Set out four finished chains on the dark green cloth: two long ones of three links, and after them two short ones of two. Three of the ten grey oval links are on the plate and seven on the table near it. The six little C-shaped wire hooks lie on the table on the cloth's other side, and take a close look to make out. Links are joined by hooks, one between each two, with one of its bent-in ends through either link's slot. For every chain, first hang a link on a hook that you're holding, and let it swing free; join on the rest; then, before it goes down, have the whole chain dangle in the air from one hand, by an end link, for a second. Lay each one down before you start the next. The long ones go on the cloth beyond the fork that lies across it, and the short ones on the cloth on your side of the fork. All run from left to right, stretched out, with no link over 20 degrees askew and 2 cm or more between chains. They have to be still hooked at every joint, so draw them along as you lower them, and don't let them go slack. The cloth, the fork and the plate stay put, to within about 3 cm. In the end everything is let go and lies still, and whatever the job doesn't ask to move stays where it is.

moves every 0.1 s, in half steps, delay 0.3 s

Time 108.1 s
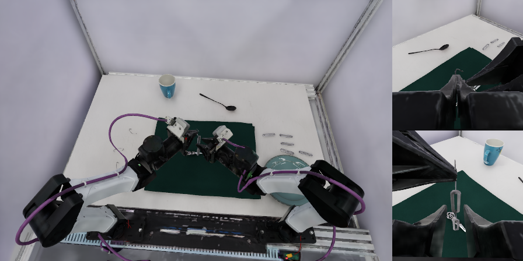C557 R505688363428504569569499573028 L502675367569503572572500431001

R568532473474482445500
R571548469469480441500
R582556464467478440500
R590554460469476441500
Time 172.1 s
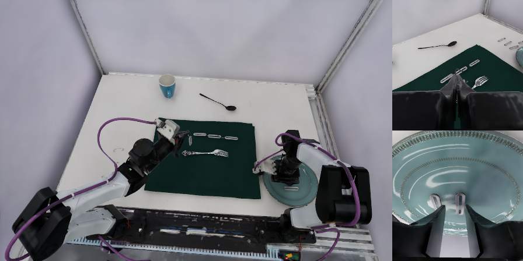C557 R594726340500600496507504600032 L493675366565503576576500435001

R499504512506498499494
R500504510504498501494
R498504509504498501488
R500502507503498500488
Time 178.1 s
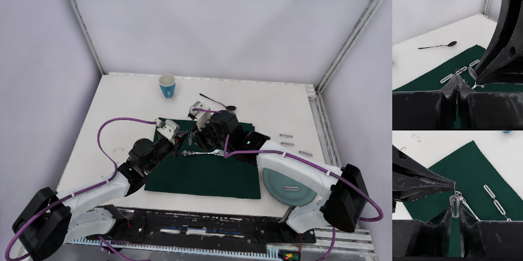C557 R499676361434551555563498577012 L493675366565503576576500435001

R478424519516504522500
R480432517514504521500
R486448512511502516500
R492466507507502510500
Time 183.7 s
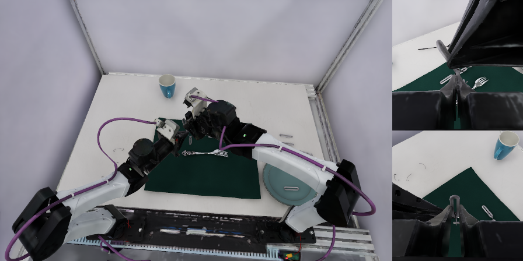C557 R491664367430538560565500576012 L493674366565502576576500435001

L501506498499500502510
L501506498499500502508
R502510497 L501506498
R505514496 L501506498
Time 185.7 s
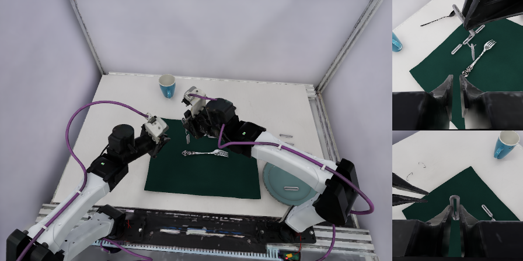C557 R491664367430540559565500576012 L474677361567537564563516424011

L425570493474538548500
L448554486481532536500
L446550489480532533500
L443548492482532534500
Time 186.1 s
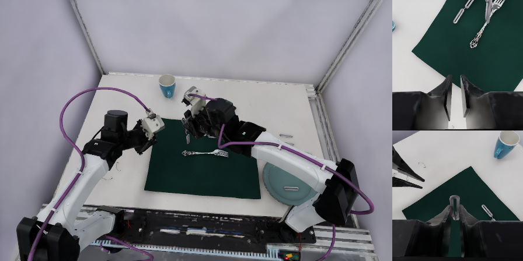C557 R491664367430540559565500576012 L464684363562559552551520416014

L451538498484526528500
L440548503483524530500
L434552501481524536500
L439544504484520531500
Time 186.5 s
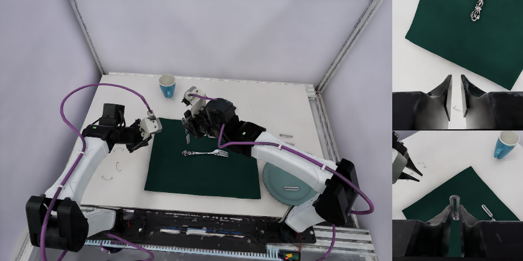C557 R491664367430540559565500576012 L454692365555575537534520408014

L431550508482520537505
L426552504481522538505
L436542505482518534500
L431550505481518538500
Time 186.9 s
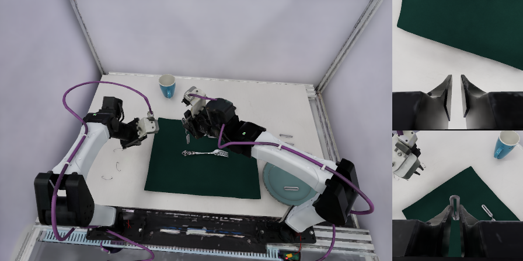C557 R491664367430540559565500576012 L447697368548583528524519405015

L426554504479520542500
L437542500482516534500
L432548504479518537500
L429550501479520542500
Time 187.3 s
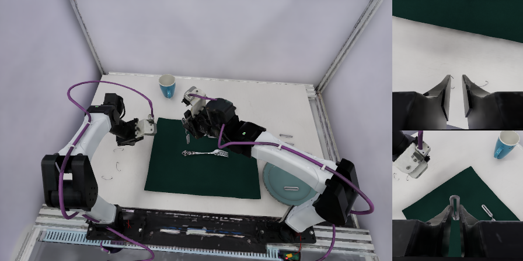C557 R491664367430540559565500576012 L439703371536591519512516402018

L424554508477524548500
L425560506474524551500
L442544497478518539500
L451536495484512528506
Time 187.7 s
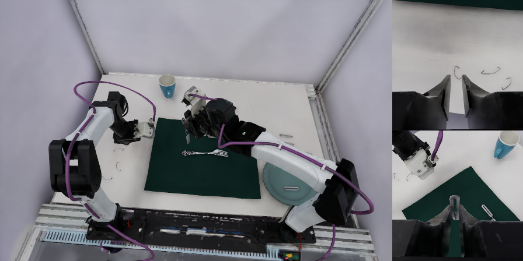C557 R491664367430540559565500576012 L431710375521597511501511401018

L464530495490508517506
L468532499492506511500
L472536497491504508500
L475534493492504507500
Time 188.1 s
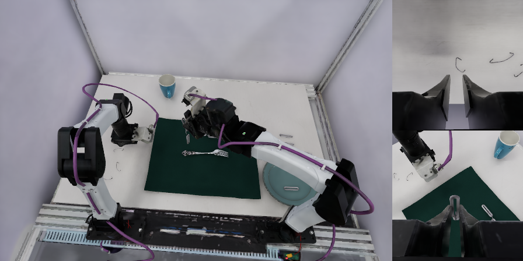C557 R491664367430540559565500576012 L424717377504600502492502400024

L474532491491502506500
L475530486491502506500
L476534482488500506500
L477534480488500506500
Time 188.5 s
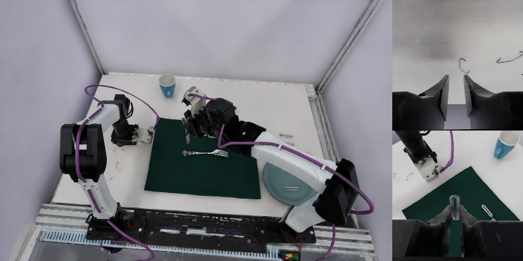C557 R491664367430540559565500576012 L422720379502600503489503401024

L478532476486500505500
L479528474488500503500
L482524471488500503500
L485522471488500503500
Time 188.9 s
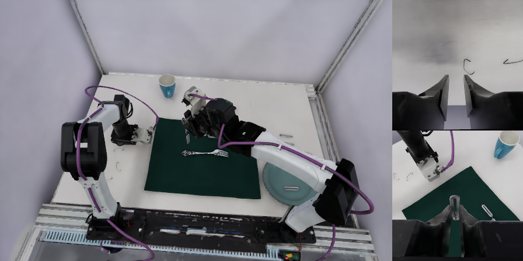C557 R491664367430540559565500576012 L421722381501600503488504401024

L487522468486500502500
L488522466486498502500
L488522466486498502500
L489520469486498502500
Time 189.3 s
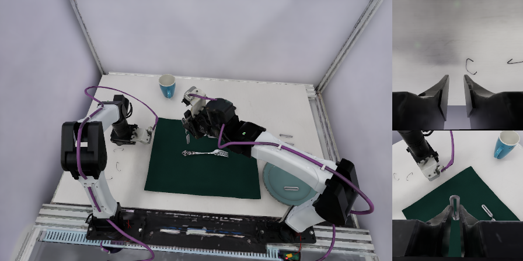C557 R491664367430540559565500576012 L420723381501600504488504401024

L491514478489500502500
L495506486494500501500
L500500490
L500498493
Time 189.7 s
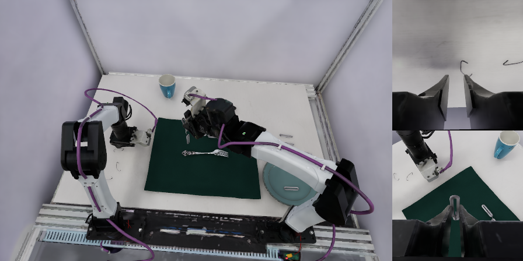C557 R491664367430540559565500576012 L419725379500600501489501401024

L501496496
L501494498
L500494500
L502496501
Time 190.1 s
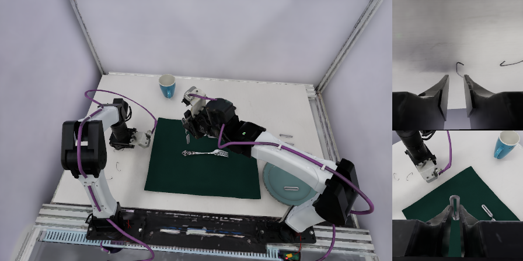C557 R491664367430540559565500576012 L419726377500600498489498401024

L500496503
L500496503
L500496503
L500496503
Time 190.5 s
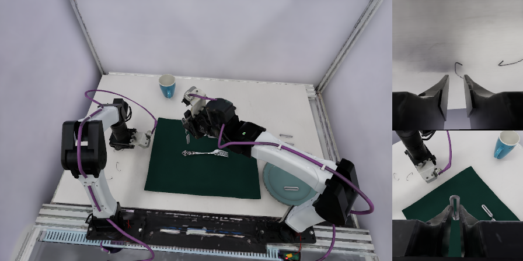C557 R491664367430540559565500576012 L419726377500600498489498401024

L500496503
L500496503
L500496503
L500496503
L500496503
L500496503
L500500503
L502506501
L502512501
L503514502
L502514507
L502516507
L501518506
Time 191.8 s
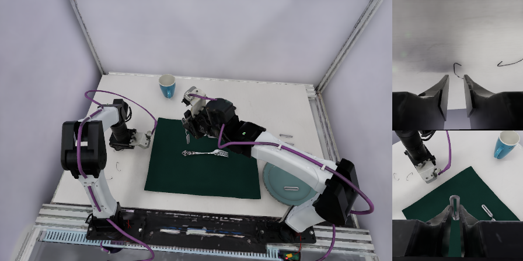C557 R491664367430540559565500576012 L419726377500600498489498401024

L502520504
L502518504
L502518504
L502518504
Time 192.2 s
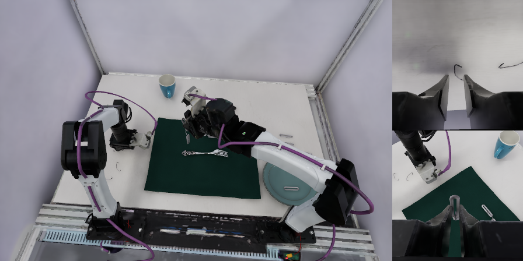C557 R491664367430540559565500576012 L419727377500600499489499401024

L503516502
L503516502
L502516501
L502516501
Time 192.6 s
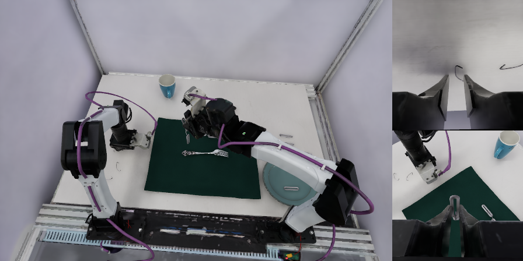C557 R491664367430540559565500576012 L419728377500600500489500401024

L502516501
L501514498
L501512498
L500506497
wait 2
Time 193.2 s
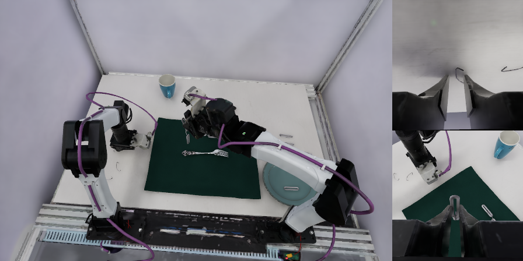C557 R491664367430540559565500576012 L419729377500600499489499401024

hold
L501480498
L501460498
L500460500
L499462502
L505466506503496500500
L511472508504492501500
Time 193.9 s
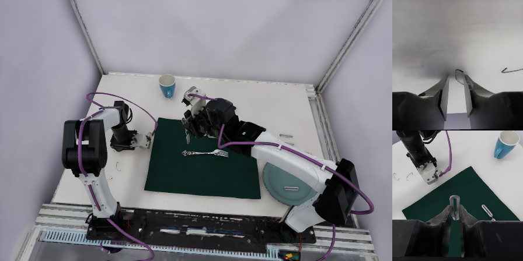C557 R491664367430540559565500576012 L419729376500600497489497401024

L513472510504490501500
L513472512506492502500
L510472513506496499500
L506474512506496499500
